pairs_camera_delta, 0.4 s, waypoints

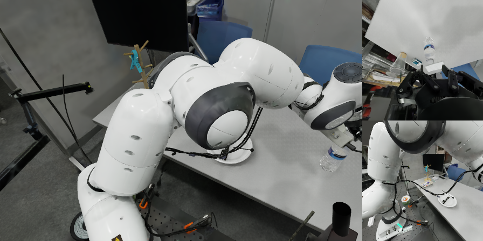R 585 41 753, 53 45 72, -37 -64 68, 64. Camera 866, -8 -70 -71

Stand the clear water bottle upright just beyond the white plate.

position x=+42 y=+31 z=+56 rotation rx=+0.5 ry=-0.9 rz=-0.3 grip=+1
